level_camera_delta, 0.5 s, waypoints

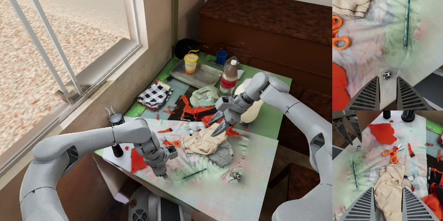R 207 846 567, -47 88 -3, -7 0 100, 60. L -33 975 395, 15 99 6, 42 -1 -91, 36. Camera 1025, -2 78 63, 100 2 0

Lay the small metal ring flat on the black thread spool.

R500500500500500500501 L505497505500502501499
